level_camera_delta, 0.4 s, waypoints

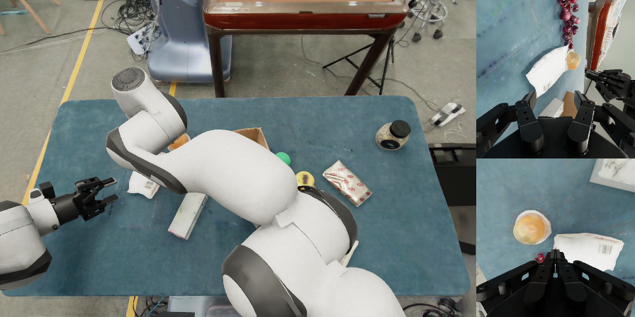R -263 743 387, -10 99 6, -18 4 -98, 1. L -393 754 230, 65 51 56, 21 -83 51, 60. Camera 859, -1 91 41, 100 1 0

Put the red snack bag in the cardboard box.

R476520509500505510499 L500500500500500500501
